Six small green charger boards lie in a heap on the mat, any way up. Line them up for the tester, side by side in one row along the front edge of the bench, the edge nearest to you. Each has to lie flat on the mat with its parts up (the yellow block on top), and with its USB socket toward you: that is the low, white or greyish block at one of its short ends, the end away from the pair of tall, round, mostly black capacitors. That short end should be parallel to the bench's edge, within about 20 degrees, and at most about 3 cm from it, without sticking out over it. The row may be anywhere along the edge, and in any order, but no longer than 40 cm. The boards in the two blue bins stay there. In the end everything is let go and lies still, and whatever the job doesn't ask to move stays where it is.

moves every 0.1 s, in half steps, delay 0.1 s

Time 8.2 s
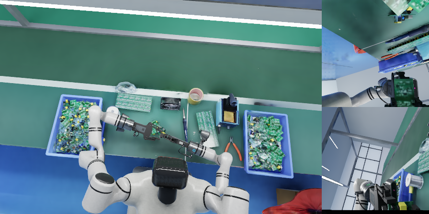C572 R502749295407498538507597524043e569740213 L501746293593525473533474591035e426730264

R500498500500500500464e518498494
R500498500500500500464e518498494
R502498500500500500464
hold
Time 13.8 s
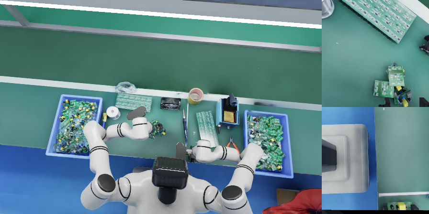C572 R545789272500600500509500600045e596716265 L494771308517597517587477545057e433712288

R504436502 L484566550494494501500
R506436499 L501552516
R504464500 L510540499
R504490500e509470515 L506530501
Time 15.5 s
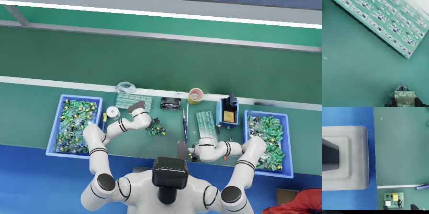C572 R546776272500600500509500600045e595708271 L492786317516598514586479547035e432715285

L500500500500502500466
R495484531507490515514 L500470500500500498490
R487468561513478529514 L500442500500496496490
R489458575524470544509 L505428493487476471490
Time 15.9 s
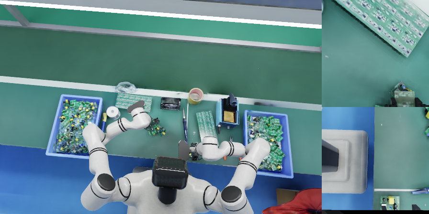C572 R544774276492600503501497600054e600707267 L493782317517598513585478548035e430715284

R485452576531462555500 L508428481475458448490
R491458551535466555500 L499448472465452445490
R487460531539470557500 L507458465461454443490
R483464514543470554500 L511464463453456444490e473552422
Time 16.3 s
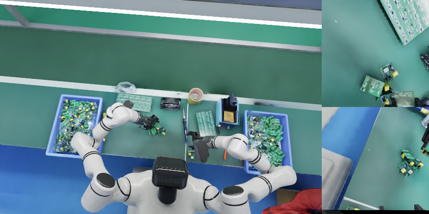C572 R539764290451585518475466591059e616707242 L495768313549587505556464574035e421718277

R481462516547474554500e468562366 L512468461447460445490e491550426
R469460511551478556500e436578393 L518468454443466445490
R461458510556480559500 L518464456439470447490
R446462507557484557500 L520460454435476450490
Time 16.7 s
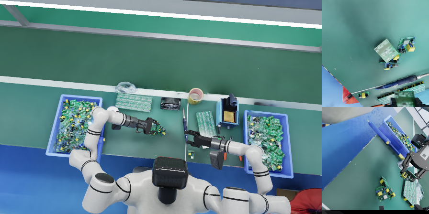C572 R535756293419551530476426562059e610719218 L498761305579561494520484597035e418727263

R434466500559486555500 L520454452435482450490
R430478500542492542500 L516458458448488461490
R432488502525496528500 L515466467461494473490
R458492498511496513500 L509480483483498486490
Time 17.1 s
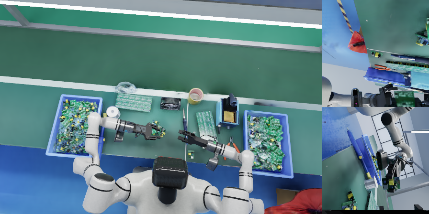C572 R523752296407511536499404529059e594733214 L502753296594530485508522597035e421731256

R484492495503496506500 L502492496
R495494494
R497496494
R497496494
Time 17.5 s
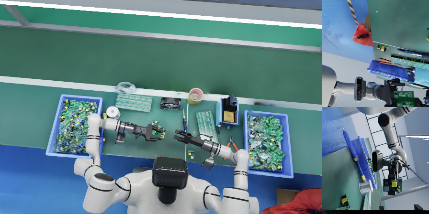C572 R520752296407507535503403526059e590735216 L502751294596525484509526596035e422732255

R497496494
R498496496
R498498496
hold
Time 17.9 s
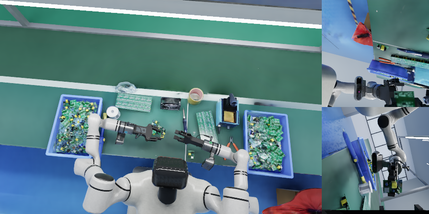C572 R520751295406506534503403525059e590735216 L502751295596525485509526596035e422732255

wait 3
R473500494
R447500491
R434502506498502502500
R432504520
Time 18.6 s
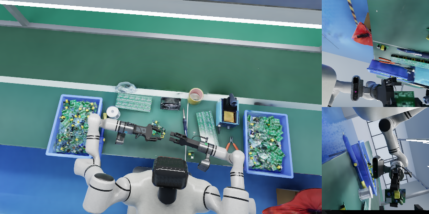C572 R512751293406506532503403525059e587736214 L502751295596525485509526596035e422732255

R448502521
R467500517e505500510
R487502513e515496507
R501502510
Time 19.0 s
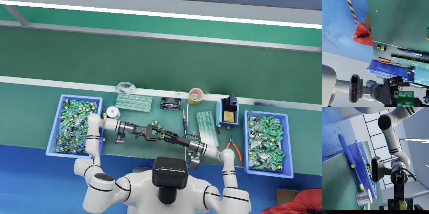C572 R502751295406505533504403526059e583738216 L502751295596525485509526596035e422732255

R503502508
R503502506
R503504506
R503504506
R502502504
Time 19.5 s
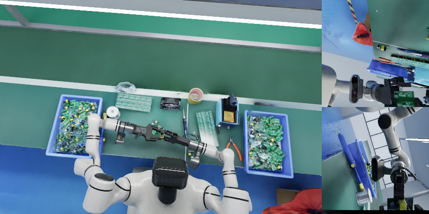C572 R502751296406505533504403526059e584737216 L502751295596525485509526596035e422732255

hold
hold
R500500502498500500460
R500500500498500500460
